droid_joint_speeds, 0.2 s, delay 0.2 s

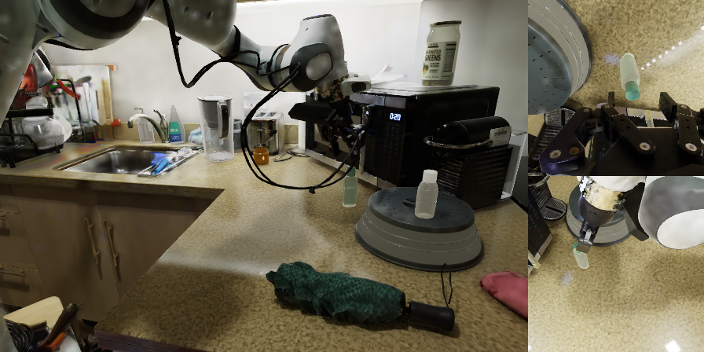R joints 1 33 -6 -84 3 136 3, 791 -49 153, 33 -4 -94, 12 99 1, 60. Camera 92 -514 392, 62 71 -33, 74 -67 -3

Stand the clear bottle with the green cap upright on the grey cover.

[0.00, 0.00, 0.00, -0.01, 0.00, 0.01, 0.00, 0.32]
